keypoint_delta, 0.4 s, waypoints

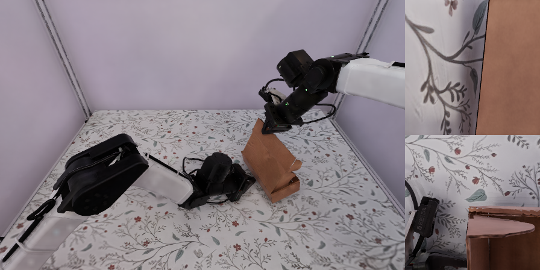R 177 392 484, -38 88 30, 90 28 33, 1. L 152 557 436, 82 38 42, 33 -93 19, 0. Camera 578, -1 64 77, 100 2 0

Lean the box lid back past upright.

R504506501521507504514503499 L501486503506477503509479505
